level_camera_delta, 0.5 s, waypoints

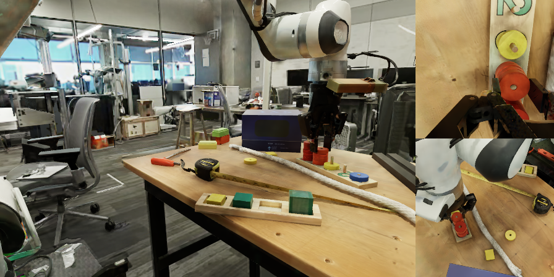R 293 176 675, 0 100 0, -95 0 -32, 36. Camera 233, 0 21 98, 100 2 0

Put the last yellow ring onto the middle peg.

R494489498500500501516
